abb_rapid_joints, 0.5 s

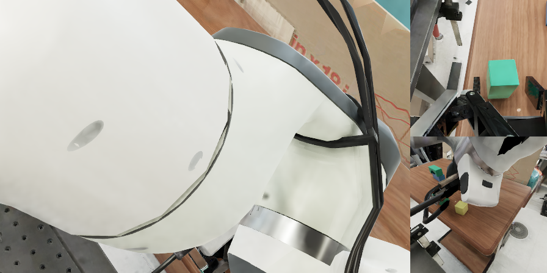R joints -23 35 -1 -118 42 119 26, 469 -63 36, -11 69 -72, 99 15 0, 57. Camera 303 -286 731, 29 42 -86, 82 -57 0
MoveAbsJ [-22.6,35.0,-1.0,-118.2,42.1,118.9,25.9], vmax, fine, tool0;
g_MoveTo 56.9;

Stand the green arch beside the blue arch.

MoveAbsJ [-12.1,17.0,-3.6,-130.3,35.0,133.2,44.0], vmax, fine, tool0;
g_MoveTo 55.9;
